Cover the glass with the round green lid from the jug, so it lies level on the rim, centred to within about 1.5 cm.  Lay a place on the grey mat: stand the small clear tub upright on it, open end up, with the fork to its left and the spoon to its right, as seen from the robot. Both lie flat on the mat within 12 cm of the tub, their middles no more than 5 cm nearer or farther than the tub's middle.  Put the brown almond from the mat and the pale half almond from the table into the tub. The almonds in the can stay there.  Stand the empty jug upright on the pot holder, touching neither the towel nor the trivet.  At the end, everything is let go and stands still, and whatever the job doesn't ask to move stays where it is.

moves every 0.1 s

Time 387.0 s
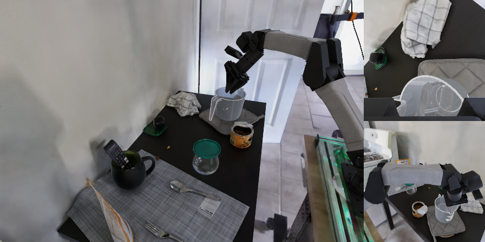C535 R552606450442581512576548545028

R490514500499514500500
R487504502502514500500
R485490508507513502500
R488485510508513503500
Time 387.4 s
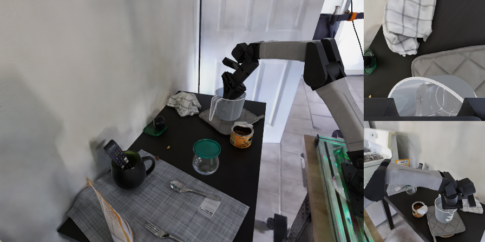C535 R549615448446583513581548534028

R490488508507510502500
R492490507506508502500
R493490506506506502500
R495489504505504502500
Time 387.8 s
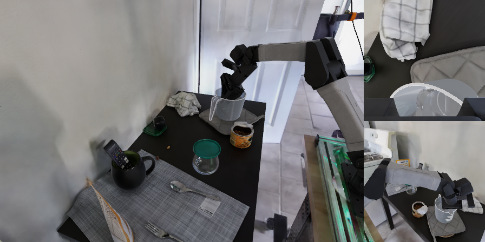C535 R547617448447583517583547530028

R495488503505503502500
R494488503505503502500
R494491502505503502500
R495490501505502501500
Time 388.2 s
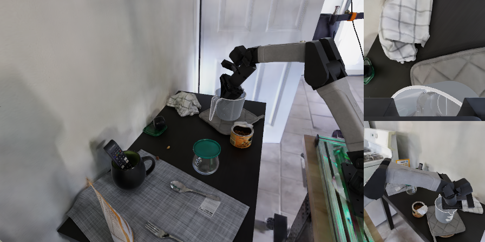C535 R546618449446582518583547530028

R496489500504502501500
R497488499503502501500
R497488499503502501500
R498488500503502501500
R498488500503502501500
